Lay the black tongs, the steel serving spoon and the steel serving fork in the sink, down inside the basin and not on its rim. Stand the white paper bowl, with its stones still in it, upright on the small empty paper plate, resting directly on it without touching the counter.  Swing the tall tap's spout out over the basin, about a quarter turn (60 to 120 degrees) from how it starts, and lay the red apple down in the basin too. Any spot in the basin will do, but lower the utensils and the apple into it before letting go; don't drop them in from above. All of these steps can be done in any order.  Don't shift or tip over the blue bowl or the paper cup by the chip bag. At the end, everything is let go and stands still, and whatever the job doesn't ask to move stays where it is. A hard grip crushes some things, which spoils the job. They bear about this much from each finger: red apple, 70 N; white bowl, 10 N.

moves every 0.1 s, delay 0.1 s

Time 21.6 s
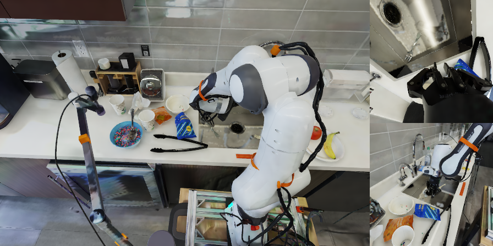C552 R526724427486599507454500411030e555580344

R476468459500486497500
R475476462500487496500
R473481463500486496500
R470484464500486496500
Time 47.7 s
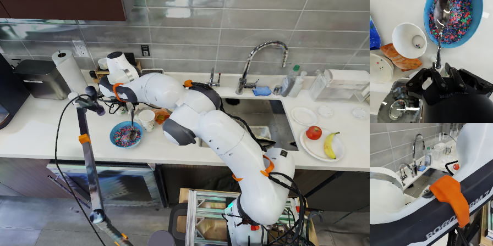C552 R425715442501600499401501485039e506626356

R499521502
R497517503
R497515504502501502500
R496513504502501502500
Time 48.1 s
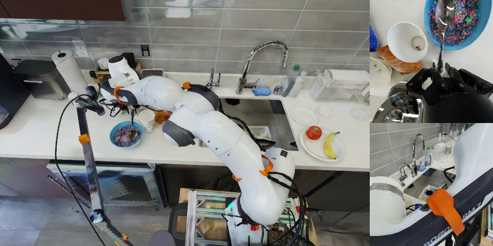C552 R426720442502600498401502485039e505628357

R496513504502501502500
R496513504502501502500
R496511504502501502500
R496509504502501502500
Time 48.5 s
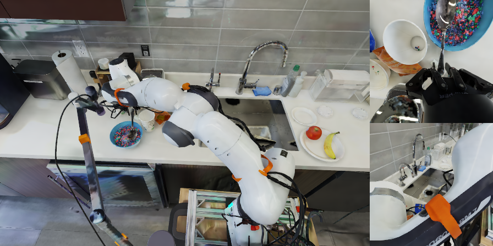C552 R426723442502600498401502485039e505629357

R496506504502501502500
R496504504502501502500
R495503504502501502500
R495503504502501502500
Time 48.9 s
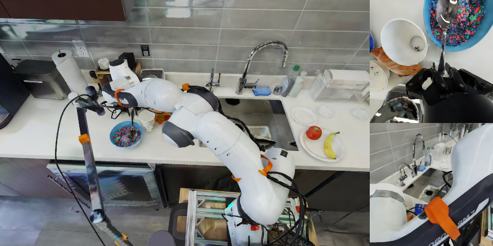C552 R426724442502600498401501485039e505630357

R496503503502501502500
R498503502
hold
hold
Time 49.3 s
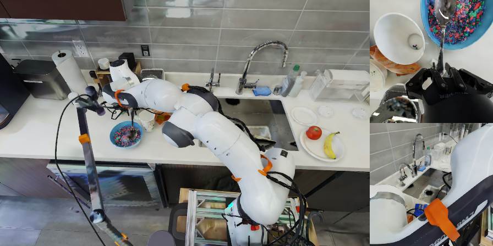C552 R425725443500600500401500485039e505630357

R502500499
R501499499
R501498499
R501498499
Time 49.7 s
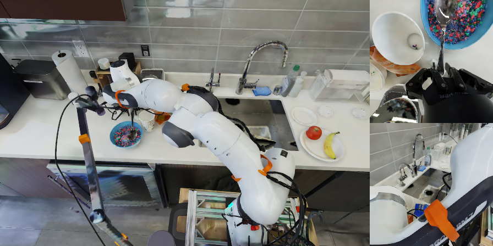C552 R425725443500600500401500486039e505630357

R501498499
R501498499
R501498499
R501498499
R501498499
R501498499
R501498499
R501499498
hold
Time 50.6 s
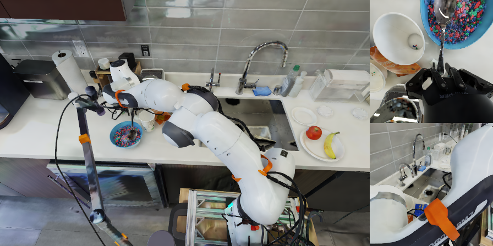C552 R425724443500600500401500487039e505630357

hold
hold
hold
hold
